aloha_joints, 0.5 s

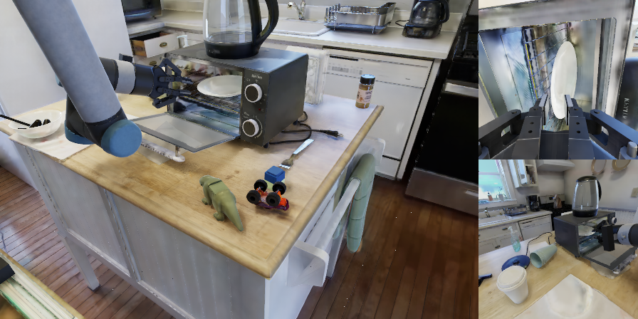R joints -190 -53 133 -238 -99 -86, 598 -5 137, 88 -31 -36, 34 -12 93, 21. Camera 2 -557 419, 70 45 -55, 53 -85 -2
[-3.308, -0.927, 2.313, -4.154, -1.732, -1.503, 0.25]

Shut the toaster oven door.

[-3.308, -0.938, 2.325, -4.154, -1.735, -1.506, 0.25]
